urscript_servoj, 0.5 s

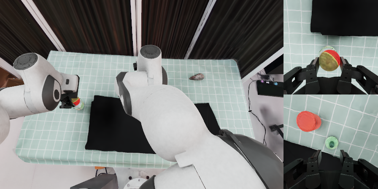R joints 52 30 -29 -117 25 140 -55, 537 -6 73, -2 2 -100, 29 -96 -3, 40. L joints 23 3 -12 -144 -3 146 54, 452 336 125, -1 -4 -100, -100 -8 1, 43. Camera 210 3 864, 36 1 -93, 5 -100 1
servoj([0.9107, 0.5263, -0.4982, -2.0404, 0.4350, 2.4510, -0.9596]) # right
rq_move(134) # right
servoj([0.4087, 0.0521, -0.2148, -2.5131, -0.0456, 2.5457, 0.9465]) # left
rq_move(125) # left

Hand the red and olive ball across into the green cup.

servoj([0.9193, 0.5493, -0.5046, -2.0134, 0.4102, 2.4630, -0.9479]) # right
rq_move(135) # right
servoj([0.3891, 0.0549, -0.1977, -2.5127, 0.0195, 2.5643, 0.9033]) # left
rq_move(245) # left
